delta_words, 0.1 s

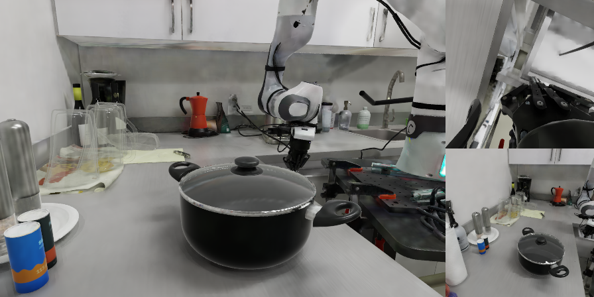R 266 328 935, -9 99 12, 83 1 55, 0. Camera 282, 0 23 97, 100 0 0

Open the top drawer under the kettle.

R right 13 down 5 near 42 ccw 6 tipright 8 close 1
